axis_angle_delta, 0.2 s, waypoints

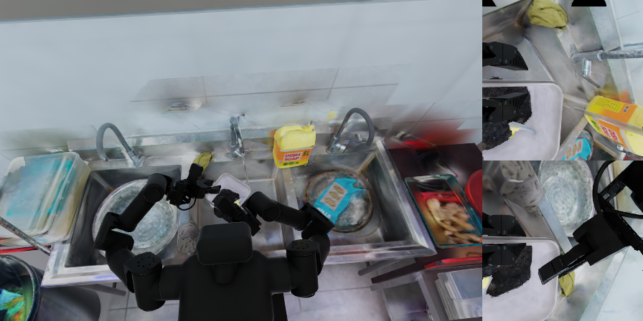R 332 39 147, 52 51 -69, 76 -64 10, 10. L 449 51 148, 45 -47 -76, -64 -77 9, 41. Camera -118 -50 1254, 53 -3 -84, -8 -100 -2

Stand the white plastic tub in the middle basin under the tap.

right position: 0.0 0.0 0.0; gripper: 0.0
left position: -0.1 -0.1 0.0; rotation: -0.10 0.20 -0.97 0.1; gripper: 0.0
